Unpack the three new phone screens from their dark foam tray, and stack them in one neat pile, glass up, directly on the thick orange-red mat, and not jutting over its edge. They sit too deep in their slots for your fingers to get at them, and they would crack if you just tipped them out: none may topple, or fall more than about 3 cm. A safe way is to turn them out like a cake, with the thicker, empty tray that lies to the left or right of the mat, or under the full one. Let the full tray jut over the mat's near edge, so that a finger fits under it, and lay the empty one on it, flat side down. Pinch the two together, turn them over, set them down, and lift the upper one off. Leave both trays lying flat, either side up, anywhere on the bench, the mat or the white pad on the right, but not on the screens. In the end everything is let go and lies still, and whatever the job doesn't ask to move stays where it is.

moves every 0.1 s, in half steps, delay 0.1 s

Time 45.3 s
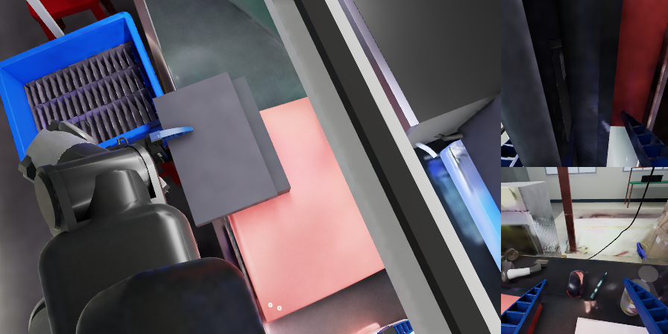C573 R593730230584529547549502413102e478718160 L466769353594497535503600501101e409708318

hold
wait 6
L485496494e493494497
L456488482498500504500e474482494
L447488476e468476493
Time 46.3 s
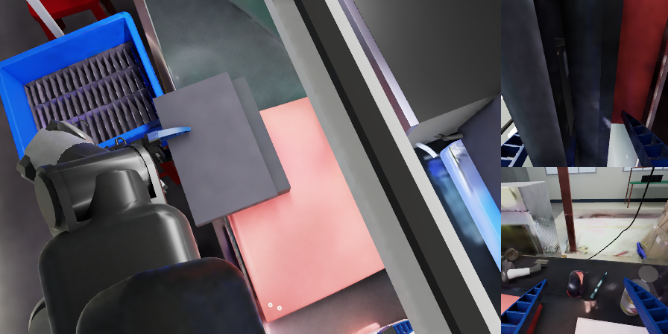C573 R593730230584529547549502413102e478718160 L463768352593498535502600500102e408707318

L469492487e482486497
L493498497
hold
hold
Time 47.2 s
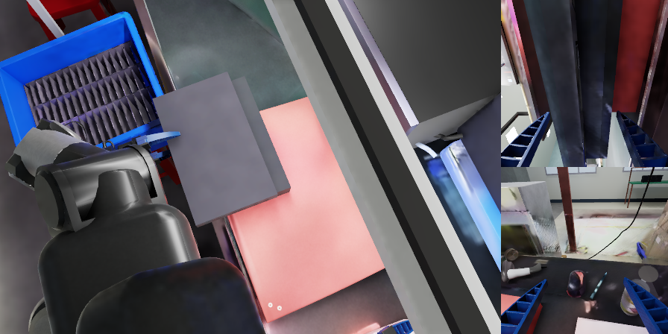C573 R593730230584529547549502413102e478718160 L458767349594500535501600500089e404705317

L497484501501500503460
L499492502501500503460
L498498504500500500460
L499500502500500500474
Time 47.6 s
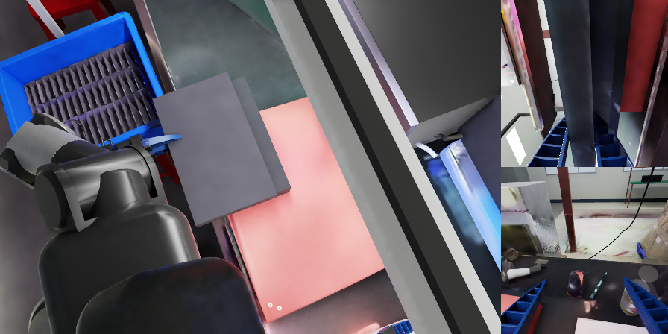C573 R593730230584529547549502413102e478718160 L458764349594500535500600500027e402701319

L499502502500500500476
L497470507499500502476
L494440515499500502476
L486426529e463422526
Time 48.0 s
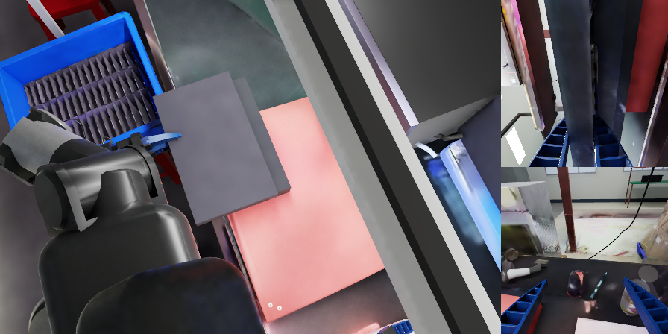C573 R593730230584529547549502413102e478718160 L458760350594500535500600500026e400697321

L485428537e471430523
L489456526
L497486507
hold
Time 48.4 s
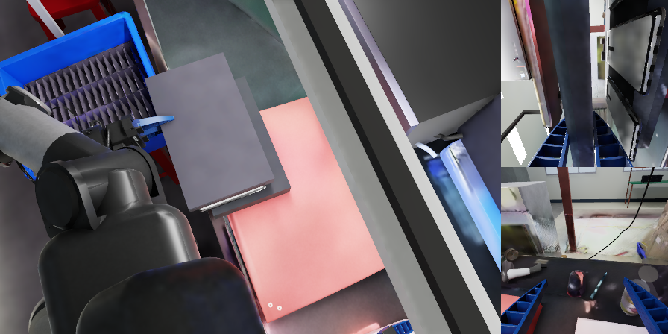C573 R593730230584529547549502413102e478718160 L455749356594500535500600500025e395685325

hold
hold
L500500515501496503490e499496502
L498504558501486507490e500488511
L495504612499476513490e503476523
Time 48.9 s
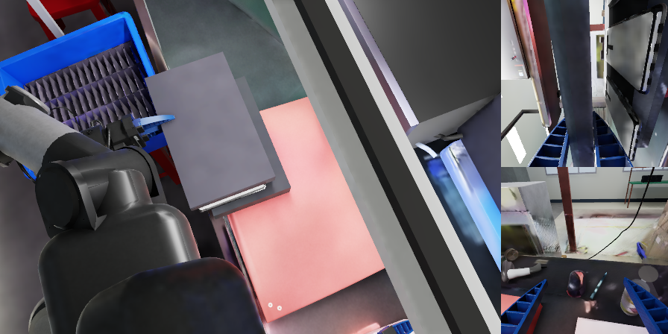C573 R593730230584529547549502413102e478718160 L455750358593502538498600500025e395684326

L495502649496468516490e507466531
L491494667491462516490e509458536
L494488662486462512490e511454537
L499484644484466508490e513456536
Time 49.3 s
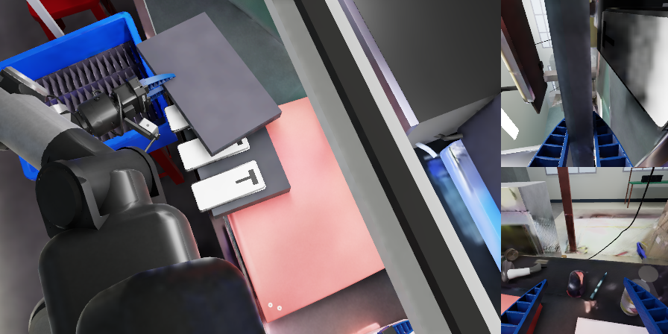C573 R593730230584529547549502413102e478718160 L453751389580515559487599492025e397678332

L506484617481470503490e515460532
L509484582483478499490e513468525
L510490545489488500490e509480515
L504494517e504492506
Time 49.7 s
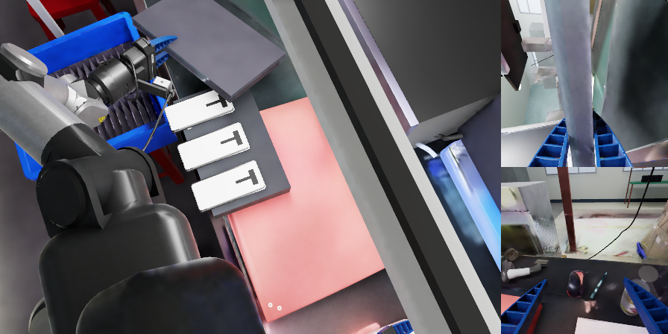C573 R593730230584529547549502413102e478718160 L454749410566525570488596477025e399671338

L501498503
hold
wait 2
L504504512e504508502
L507520540500496506490e512522507
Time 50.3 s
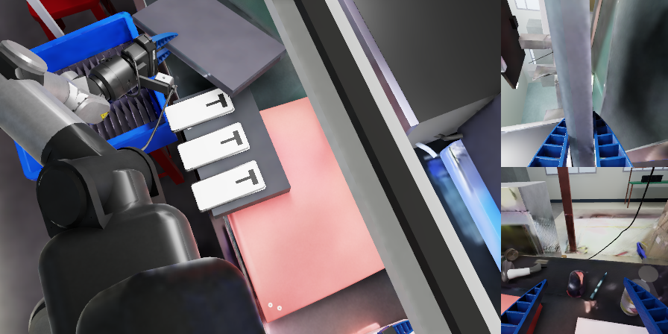C573 R593730230584529547549502413102e478718160 L454749412566526571487596476025e400671338

L513540573499490513490e525540513
L520548597498484514490e538556518
L528550605496480514490e550562521
L532548600491480511490e556560521
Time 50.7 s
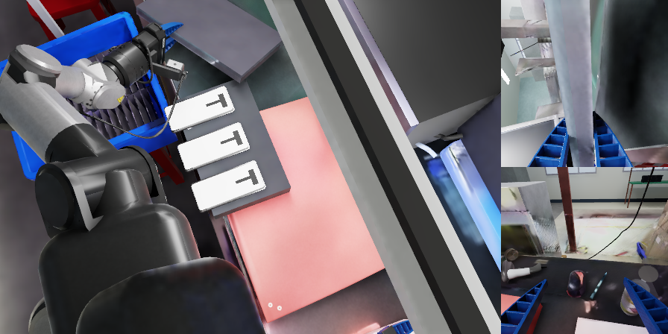C573 R593730230584529547549502413102e478718160 L456758427556534575480594472025e405678341

L535542584488482508490e558552522
L532528563490486502490e551538517
L524518536494492500490e537524511
L512508514e516510504
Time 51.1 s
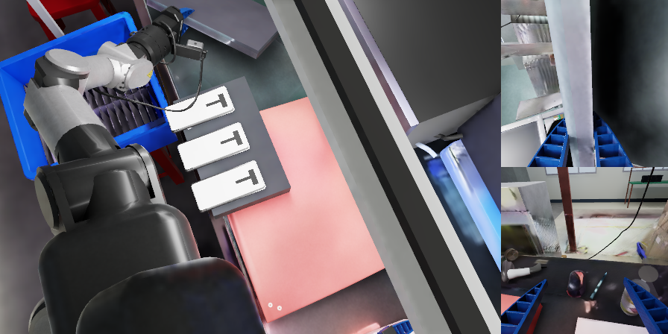C573 R593730230584529547549502413102e478718160 L461766441545543578478590463025e414687344

L503502503
hold
hold
hold
L502506501500500500540
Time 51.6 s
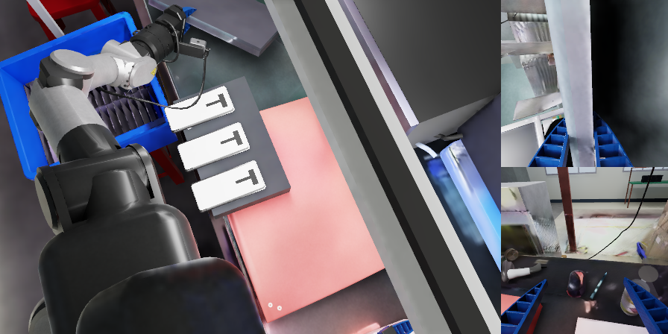C573 R593730230584529547549502413102e478718160 L462767443544544578478590462025e416689345

L502512501500500500540
L500516500500500500540
L500514500500500500540
L500512500500500500537
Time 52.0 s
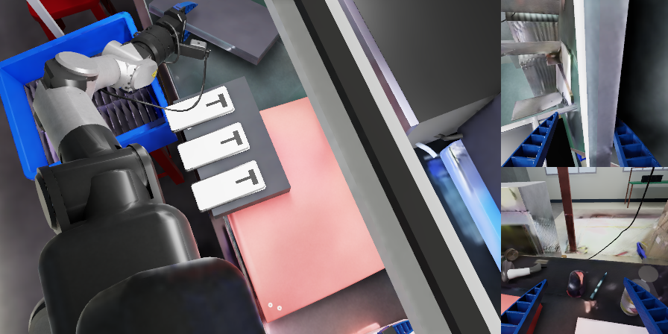C573 R593730230584529547549502413102e478718160 L462769443544544578479590462073e418690345

L502510501500500500523
L502508501500500500508
L503506499
L501508498
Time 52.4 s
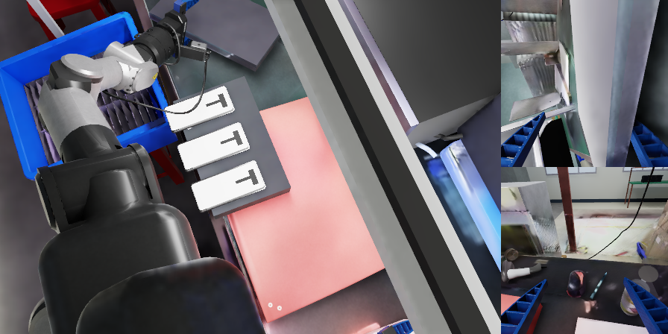C573 R593730230584529547549502413102e478718160 L462771443544544578479590462102e420692345

L500508500
L500508500
L500506500
L500508500
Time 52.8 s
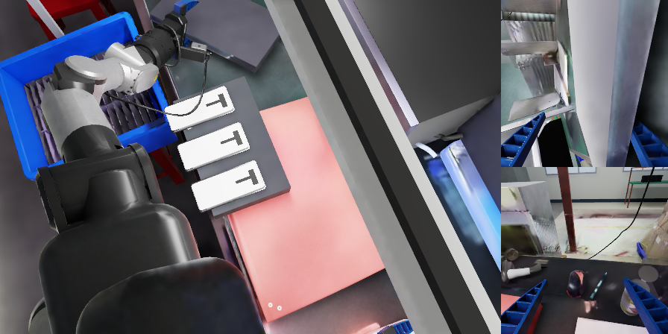C573 R593730230584529547549502413102e478718160 L462773443544544578479590462102e421693345

L502508501
L503508499
L503508499
L500508500
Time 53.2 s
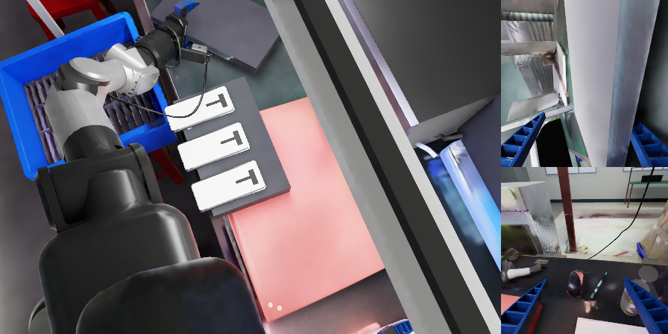C573 R593730230584529547549502413102e478718160 L462774443544544578479590462102e422695344

L500506500
hold
hold
hold
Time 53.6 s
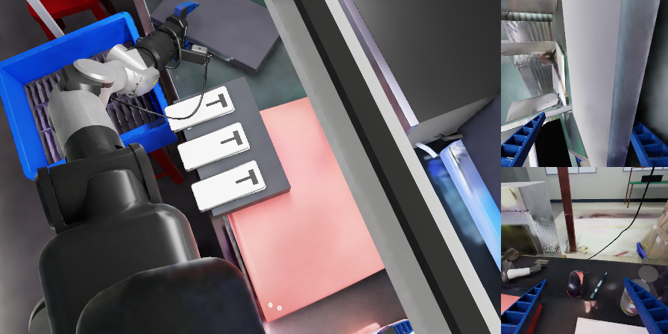C573 R593730230584529547549502413102e478718160 L462775443544544578479590462102e423695344

hold
L497502492e493498497
L487504473e472494489
L474504453e449486481
L463500443e441478476
L464494451e445476477
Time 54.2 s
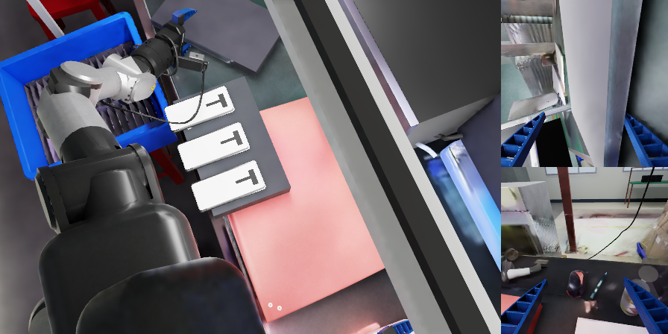C573 R593730230584529547549502413102e478718160 L459775436545543578478590462102e417694342

L474492468e461482484
L486494486e482490492
L495498496
hold
